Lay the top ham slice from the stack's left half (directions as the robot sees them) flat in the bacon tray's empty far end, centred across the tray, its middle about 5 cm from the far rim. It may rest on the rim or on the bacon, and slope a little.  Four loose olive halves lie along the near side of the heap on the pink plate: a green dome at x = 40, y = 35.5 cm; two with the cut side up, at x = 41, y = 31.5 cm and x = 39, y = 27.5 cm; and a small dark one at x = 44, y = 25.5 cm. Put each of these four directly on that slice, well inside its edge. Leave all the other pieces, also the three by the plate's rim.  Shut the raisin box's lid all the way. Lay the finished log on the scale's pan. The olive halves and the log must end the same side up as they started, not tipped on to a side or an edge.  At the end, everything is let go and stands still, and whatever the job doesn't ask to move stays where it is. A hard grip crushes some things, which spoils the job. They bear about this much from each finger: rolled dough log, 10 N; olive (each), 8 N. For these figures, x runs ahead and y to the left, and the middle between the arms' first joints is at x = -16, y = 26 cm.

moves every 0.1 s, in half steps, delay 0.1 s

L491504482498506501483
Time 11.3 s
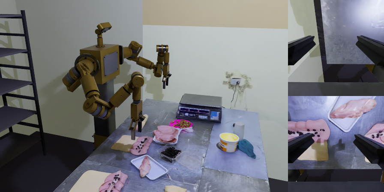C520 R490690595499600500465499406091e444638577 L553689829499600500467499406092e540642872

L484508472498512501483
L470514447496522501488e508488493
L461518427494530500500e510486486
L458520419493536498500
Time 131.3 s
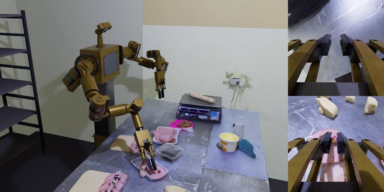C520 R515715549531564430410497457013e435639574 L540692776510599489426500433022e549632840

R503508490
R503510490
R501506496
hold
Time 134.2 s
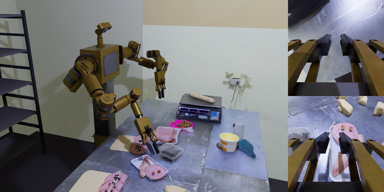C520 R520704579540566436418496444023e446641583 L540692776510599489426500433022e549632840

R534490630504476501500
R536492629504476501500
R535496632503476501500
R533496633504478501500
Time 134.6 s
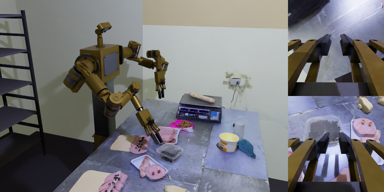C520 R527702605550567446429496430023e454643595 L540692776510599489426500433022e549632840

R533498633505478502500
R532498629504478501500
R530498630503476501500
R530500630503476503500
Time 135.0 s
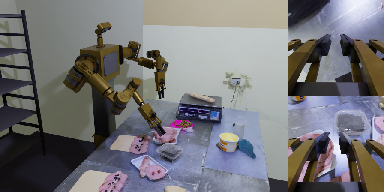C520 R533702632557569456441497419023e461645610 L540692776510599489426500433022e549632840

R532502631503478503500
R530502630503478501500
R528502630503478501500
R527504628503478503500
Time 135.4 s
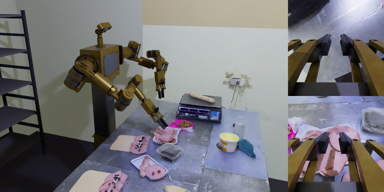C520 R540703659563571467456498410023e466645625 L540692776510599489426500433022e549632840

R528506630503476503500
R529506628503474503500
R527510628503478503500
R526512625503484503500
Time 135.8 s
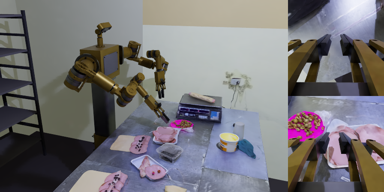C520 R547704685566573480473499404023e467644639 L540692776510599489426500433022e549632840

R525518623501482504500
R526524618501480502500
R526532589501486502500
R528540560501490504500
